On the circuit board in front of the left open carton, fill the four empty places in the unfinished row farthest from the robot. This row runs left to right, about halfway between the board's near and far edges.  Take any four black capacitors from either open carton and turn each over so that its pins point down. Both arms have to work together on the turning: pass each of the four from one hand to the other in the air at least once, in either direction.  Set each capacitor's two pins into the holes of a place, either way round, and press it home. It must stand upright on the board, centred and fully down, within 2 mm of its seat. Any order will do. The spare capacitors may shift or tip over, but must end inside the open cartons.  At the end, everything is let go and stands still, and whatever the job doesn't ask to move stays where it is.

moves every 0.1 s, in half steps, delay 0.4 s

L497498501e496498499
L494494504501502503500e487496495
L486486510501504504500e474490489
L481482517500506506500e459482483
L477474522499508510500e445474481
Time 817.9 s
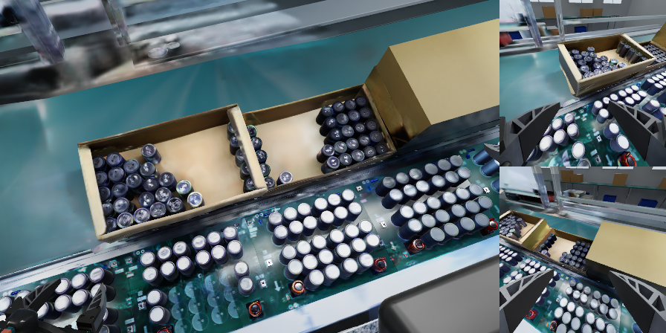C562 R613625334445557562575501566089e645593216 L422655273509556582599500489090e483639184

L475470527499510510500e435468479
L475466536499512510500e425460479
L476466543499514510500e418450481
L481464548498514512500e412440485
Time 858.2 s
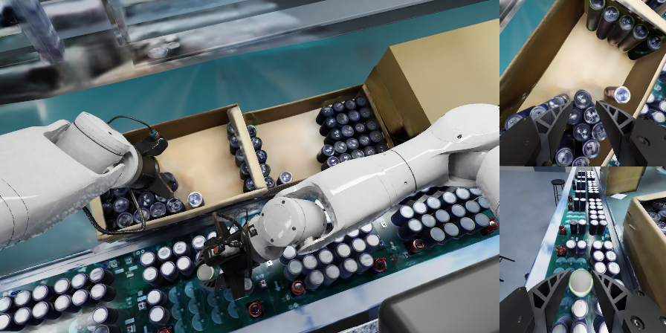C562 R474675279431569478469500595035e590612320 L452660328513594532577511437048e429547248

R499502496 L505502498
hold
hold
hold
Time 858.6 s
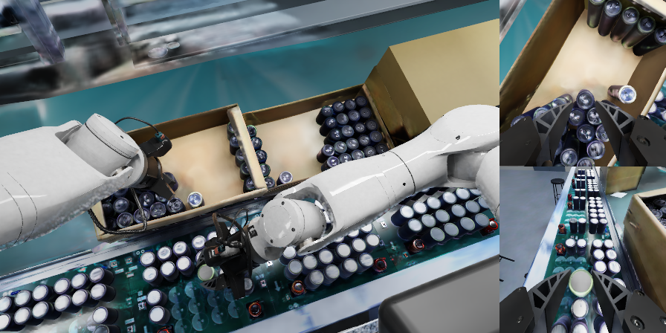C562 R474676279431569478470500595035e590612320 L451661329508594533575516436048e430547249

hold
hold
hold
R498510499499498502490 L500504500500502500495
R496520501499500504490 L499506502500502500495
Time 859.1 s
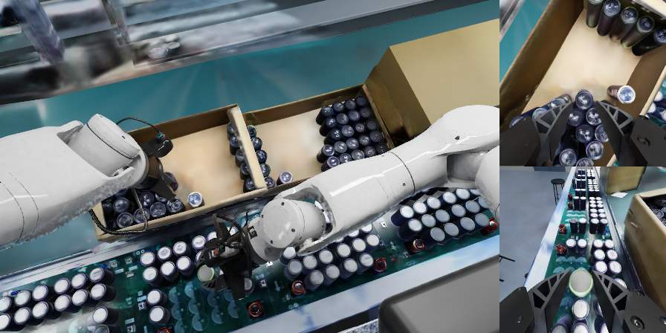C562 R474677279431569478470500595035e590612320 L452661329508594533575516435048e430547249

R499528502 L499506504
R500526500499500502490 L499504504
R500526500 L501504504
R502528501 L500506506
R503526499 L498506506
R500524500 L499506504
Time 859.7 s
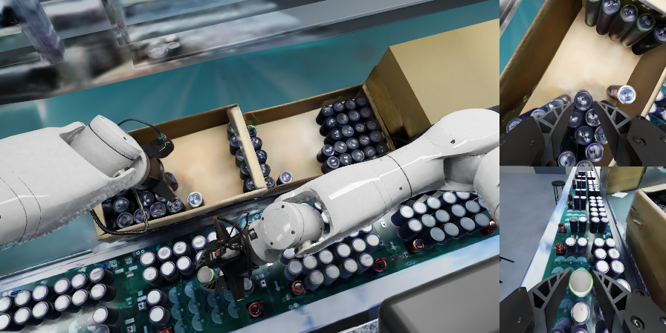C562 R473680279430568477469500595035e589614319 L452662329509594532574515435043e430547250

R500516500 L499502504
R500514500 L499502504
R500516500 L497502503
R501518498 L497502503
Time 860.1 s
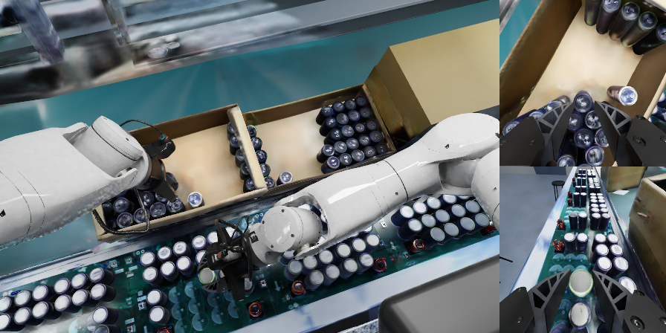C562 R473686279430567477469500595035e589616318 L452664329509594532574515435043e430548251

R500516500 L497502503
R500514500 L499504504
R502512501 L499502504
R502512501 L499502504
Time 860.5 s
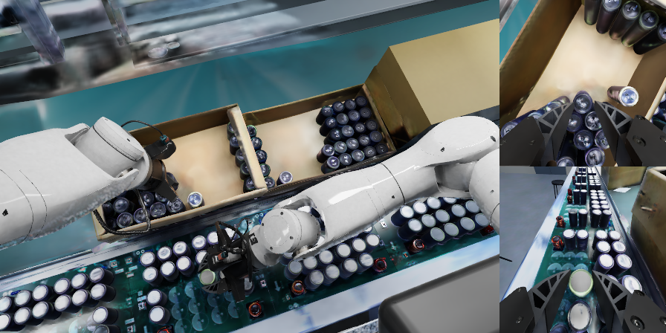C562 R473689279430567477469500595035e588617317 L453664329509594532574515434043e430548252

R500512500 L496504505
R500510500 L496508505
R499508502 L497506503
R500506500 L499506504
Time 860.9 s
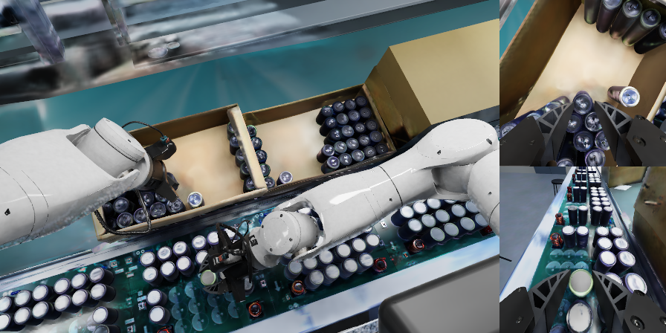C562 R473692279430567477469500595035e588618317 L453665330509594532574515434043e430549252

R501508503 L498506506
R501508503 L497506503
R501508503 L497504503
R501508503 L497504503
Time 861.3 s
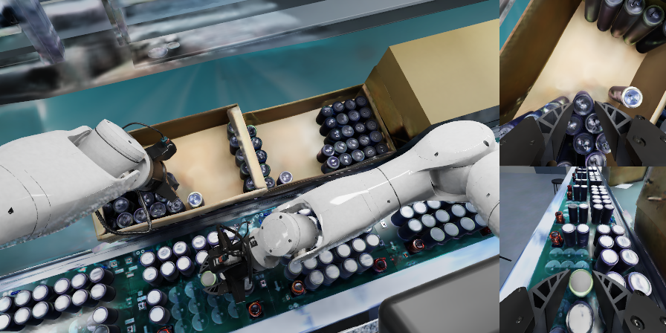C562 R473693279430567477469500595035e587618316 L452666330509594532574515435043e430550253

R501508503 L496506505
R501508503 L496506505
R501508503 L497504503
R501508503 L499504504
